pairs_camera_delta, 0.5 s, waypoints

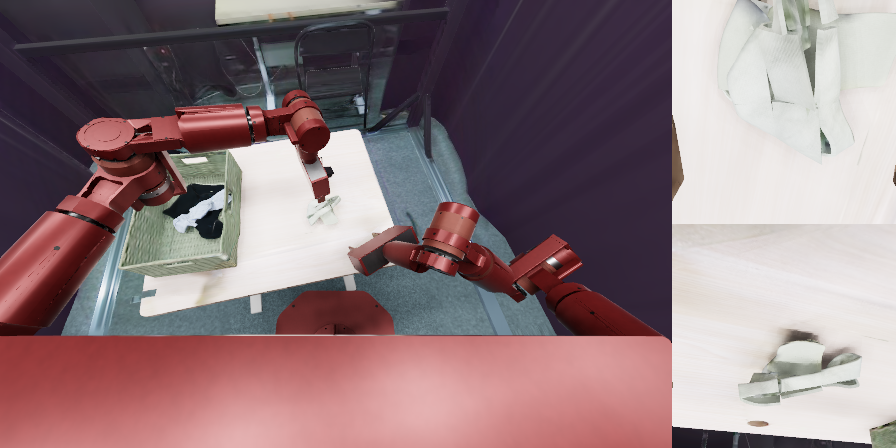R 77 53 618, -27 -2 96, -85 47 -23, 69. L -56 -101 686, 5 42 91, 38 83 -41, 62. Base. Head 0 64. Camera 701, 0 -44 -90

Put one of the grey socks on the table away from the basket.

R: position x=+0 y=+0 z=+0 grip=-1 | L: position x=-100 y=-19 z=+4 rotation rx=-1.7 ry=+0.4 rz=-11.7 grip=+1 | base forward=+0 left=+0 turn_left=+0.0
